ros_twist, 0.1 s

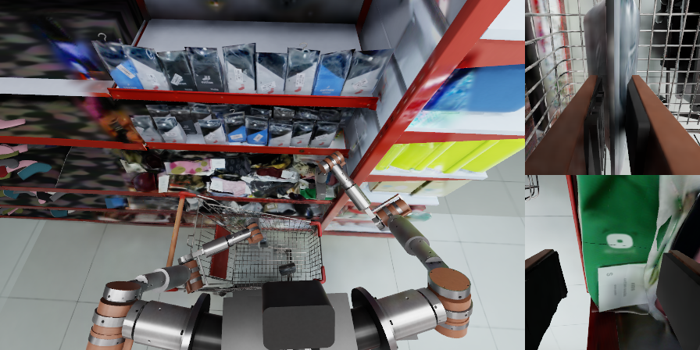R 546 -264 394, 8 -15 -99, 99 -8 9, 50. L 353 70 190, -1 -11 -99, -100 7 0, 11. Camera 25 55 1538, 48 -2 -88, -4 -100 0

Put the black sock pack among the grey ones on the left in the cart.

right_twist: {linear: {x: 0.000, y: 0.000, z: 0.000}, angular: {x: 0.00, y: 0.00, z: 0.00}}
right_gripper: {position: 0.050}
left_twist: {linear: {x: 0.001, y: 0.003, z: -0.013}, angular: {x: 0.00, y: 0.00, z: 0.00}}
left_gripper: {position: 0.006}
